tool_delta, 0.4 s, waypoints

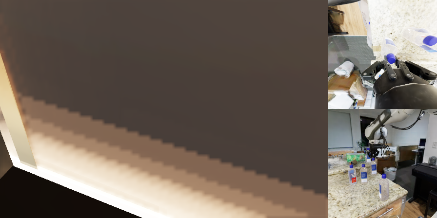R -156 653 1067, -18 98 10, -41 2 -91, 30. Camera 849, 0 66 75, 100 0 0

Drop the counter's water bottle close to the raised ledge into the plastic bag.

R573358495498498500470
